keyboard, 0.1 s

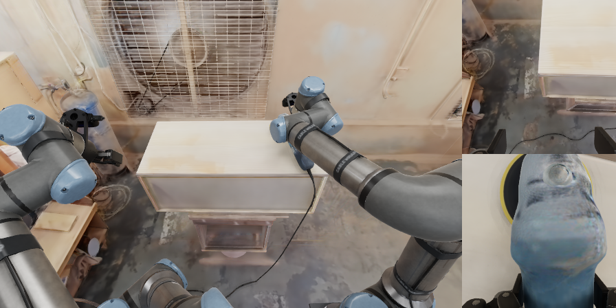R 261 696 781, 2 95 30, 97 -9 23, 64. L -387 536 482, -2 88 48, 100 1 3, 87. Camera 1861, -1 72 70, 100 1 0

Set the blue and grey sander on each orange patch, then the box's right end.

R> x34
